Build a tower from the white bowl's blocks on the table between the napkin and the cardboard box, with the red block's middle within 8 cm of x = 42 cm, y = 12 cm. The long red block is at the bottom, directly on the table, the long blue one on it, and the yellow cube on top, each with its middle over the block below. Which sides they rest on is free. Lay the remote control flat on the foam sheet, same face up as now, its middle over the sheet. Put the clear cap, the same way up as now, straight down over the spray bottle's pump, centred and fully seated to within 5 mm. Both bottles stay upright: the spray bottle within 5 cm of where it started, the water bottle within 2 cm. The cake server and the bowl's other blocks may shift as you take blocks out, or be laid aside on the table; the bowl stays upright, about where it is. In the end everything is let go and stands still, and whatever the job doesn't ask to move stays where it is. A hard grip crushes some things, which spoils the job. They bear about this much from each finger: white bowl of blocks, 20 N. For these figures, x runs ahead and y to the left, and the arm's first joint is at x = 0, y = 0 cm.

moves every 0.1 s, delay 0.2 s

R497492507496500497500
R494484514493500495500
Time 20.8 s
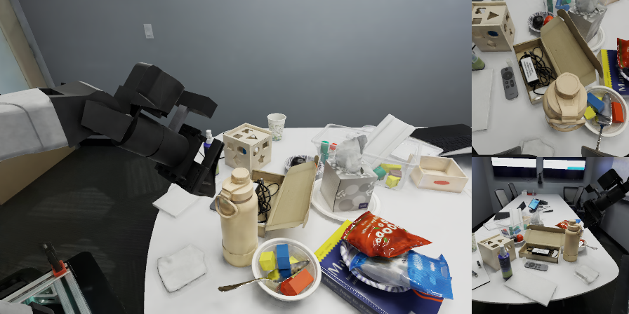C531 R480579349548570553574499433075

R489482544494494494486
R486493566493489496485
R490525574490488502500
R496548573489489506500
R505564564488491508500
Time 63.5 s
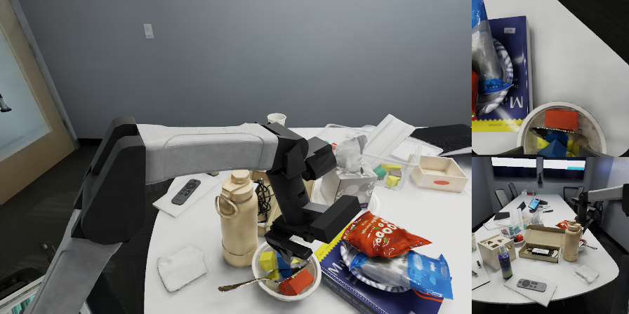C531 R531614336534590472424509436069

R501502493
R501502493
R501501494
R501501494
R502501495
R502500496
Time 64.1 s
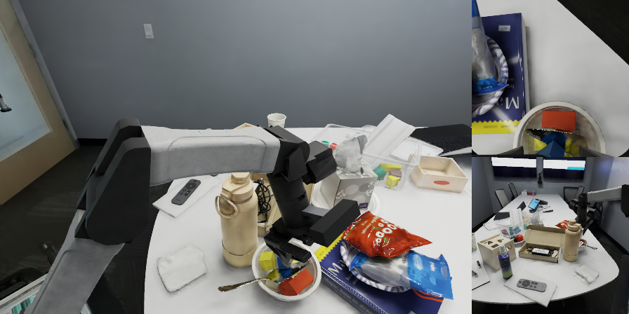C531 R530614335533590472423508436069

R502499498
R502497500
R502497501
R502497501
R502497501
R502497501
R502497501
R501498501
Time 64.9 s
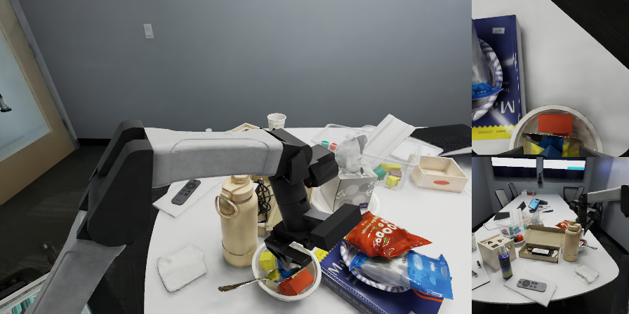C531 R530615334532590470422507438069

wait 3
R500504500
R499508500500500502500
R499517498499500503500
R500525497498500505500
R500532495497501506500
R502535494497501507500
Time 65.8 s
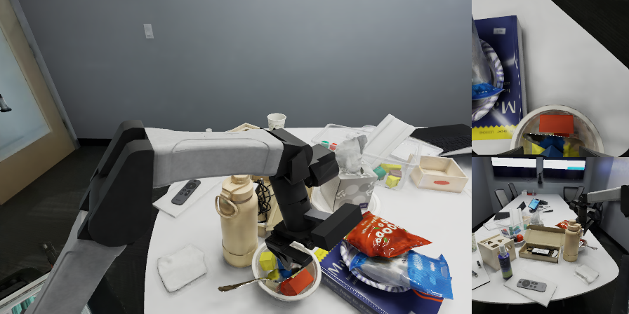C531 R531616334531590470422506438069

R503530493498502505500
R505523494499502504500
R505515496
R506512498500501501500
R503509499
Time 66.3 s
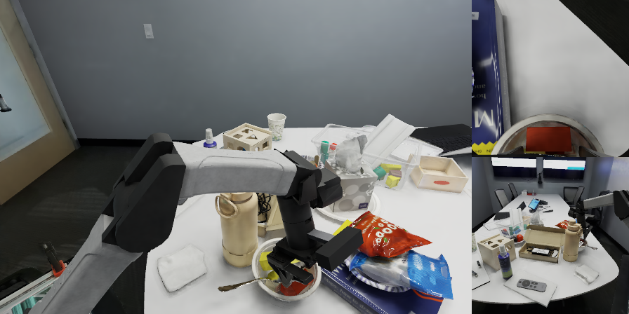C531 R531628331523591466421497439069

R503507500
R502505500
R502504500
R502504500
R502504500
R502504500
R502503500
R502502501501500500495
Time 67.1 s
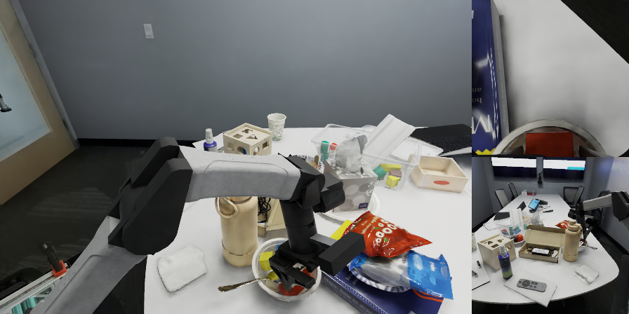C531 R531629331522591465420496440069

R502501501501500499495
R502500502501500499490
R502500502501500499490
R501500501500500500490
R500500501500500500490
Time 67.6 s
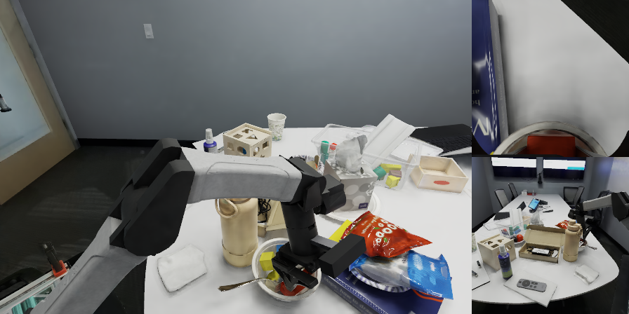C531 R531630330522591465420496440057

R500500501500500500495
R499500501500500500490
R500500501500500500495
R499500501500500500495
R500496500501500500495
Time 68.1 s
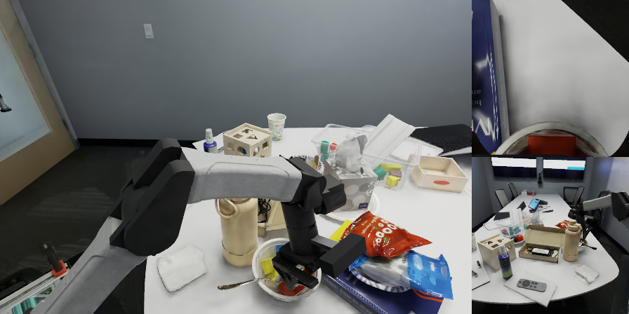C531 R532630331522591465420496440055

R501493499501500499505
R503487498501500498500
R505482497502501496500
R507475496503501495500
R508468495503502493500
R509460494504502491500
R511453492504502490500
R510454493504502490500
R508459495503502491500
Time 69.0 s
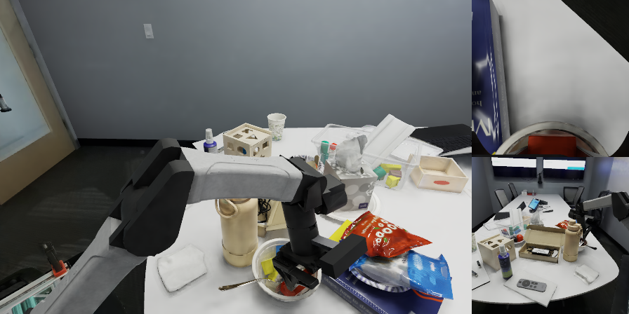C531 R532629330522591466420497440055

R506467497502501493500
R505471498502500494500
R504473498502500494500
R504473497502500494500
R503475498501500494500
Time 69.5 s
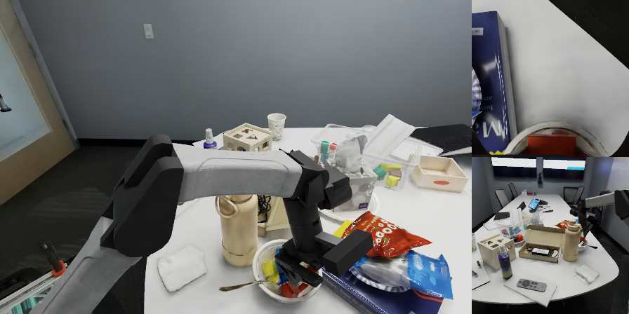C531 R534625329525591467419501441055

R502482498501500496500
R500493499
R498504499
R498508499
R498507499
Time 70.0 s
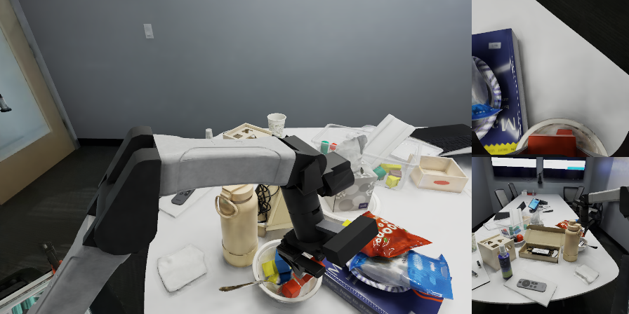C531 R535616329531590470419508442055

R498507499
R498507499
R498507499
R498507499
R498507499
R498507499
R497492499501501498500
R497477499502501494500
R480460495503503492500
R466439491505504488500
R449428488506504486500
R440429488506504485500
R432443492505503487500
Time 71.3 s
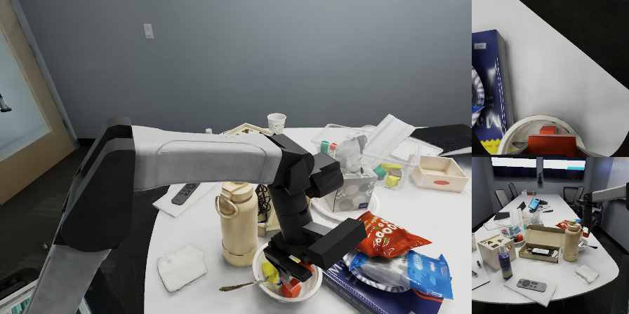C531 R524608323531590468418509444055

R427458496504503489500
R424473503503502491500
R421480507503502493500
R425492520502498494500
R429501530501495494500
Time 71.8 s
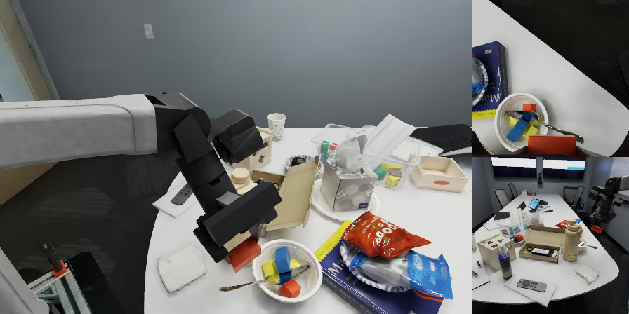C531 R499592322544585473421523443055

R438513542499492495500
R445519549498490495500
R458524557497488495500
R467532563495486496500
R481539566493486497500
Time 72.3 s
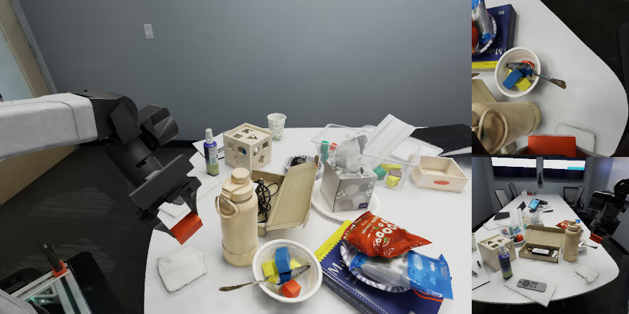C531 R471594340555582482435527429055

R494536572496487496500
R507530577499489495500
R514527580500489495500
R516530577499490496500
R516534572497490497500
